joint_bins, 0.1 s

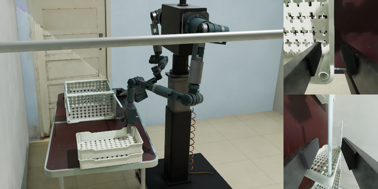R joints -102 80 31 -103 -71 50 -11, 406 -69 196, 92 20 -33, 34 -1 94, 42. L joints -99 -82 147 -96 -6 93 -54, 445 214 102, 10 4 -99, -4 -100 -4, 33. Torso joints 203. Base. Camera 838 1884 945, -26 -90 -34, -96 27 0

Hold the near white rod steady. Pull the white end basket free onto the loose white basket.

128 128 128 128 128 128 128 133 129 126 125 118 132 140 130 108 128 128 128 128
